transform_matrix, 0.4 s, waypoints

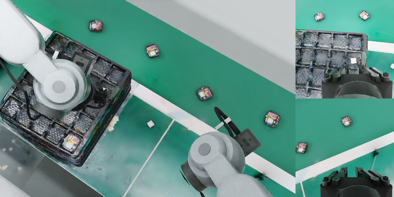R 407 -316 110, 34 -13 -93, -37 -93 0, 22. L 356 59 141, 34 11 -93, 17 -98 -5, 22. Camera 165 -222 973, 28 18 -94, 55 -84 0
right matrix: 0.865 -0.371 0.338 0.407 -0.347 -0.929 -0.133 -0.316 0.363 -0.002 -0.932 0.110; gripper: 0.022
left matrix: 0.922 0.175 0.345 0.356 0.147 -0.983 0.107 0.059 0.358 -0.048 -0.933 0.141; gripper: 0.022

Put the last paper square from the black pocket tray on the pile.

right matrix: 0.865 -0.371 0.338 0.407 -0.347 -0.928 -0.133 -0.316 0.363 -0.002 -0.932 0.110; gripper: 0.023
left matrix: 0.910 0.242 0.337 0.370 0.208 -0.969 0.135 0.058 0.359 -0.052 -0.932 0.111; gripper: 0.023
